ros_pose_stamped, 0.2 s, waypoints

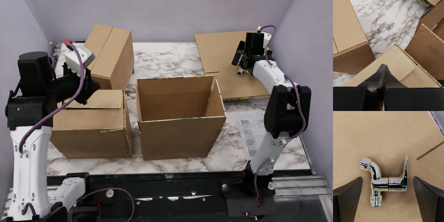R 496 -375 142, 69 -39 -61, -48 -88 2, 84. L 246 219 346, 69 -59 -42, -65 -76 0, 0. Camera -193 53 933, 50 -6 -86, -5 -100 4
right_pose: {position: {x: 0.4960, y: -0.3748, z: 0.1422}, orientation: {x: 0.869, y: -0.217, z: 0.428, w: 0.119}}
right_gripper: {position: 0.0839}
left_pose: {position: {x: 0.2456, y: 0.2187, z: 0.3461}, orientation: {x: 0.789, y: -0.291, z: 0.507, w: 0.189}}
left_gripper: {position: 0.0000}

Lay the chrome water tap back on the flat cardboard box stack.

right_pose: {position: {x: 0.4727, y: -0.3740, z: 0.1820}, orientation: {x: 0.875, y: -0.216, z: 0.416, w: 0.122}}
right_gripper: {position: 0.0848}
left_pose: {position: {x: 0.2458, y: 0.2188, z: 0.3459}, orientation: {x: 0.789, y: -0.291, z: 0.507, w: 0.188}}
